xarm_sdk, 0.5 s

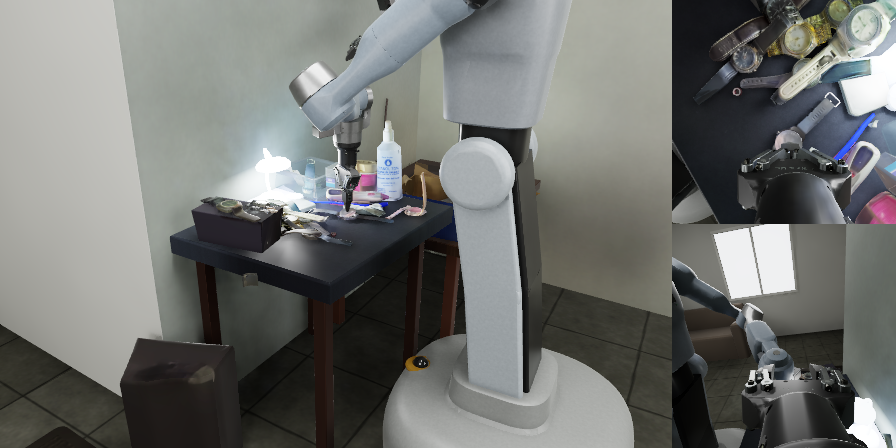R 430 -213 405, 0 95 -31, 99 -4 -13, 55. L 390 -89 27, 0 -1 -100, 82 -57 0, 0. Camera -276 1160 592, 45 -80 -40, -87 -49 0
right.set_servo_cartesian([429.6, -212.8, 404.5, -157.1, -70.3, 65.9])
right.set_gripper_position(457)
left.set_servo_cartesian([390.2, -88.5, 27.0, 179.8, 0.4, 55.2])
left.set_gripper_position(0)

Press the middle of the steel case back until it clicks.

right.set_servo_cartesian([429.5, -212.9, 404.4, -157.2, -70.3, 66.0])
right.set_gripper_position(461)
left.set_servo_cartesian([390.1, -89.6, 20.9, 179.8, 0.5, 55.3])
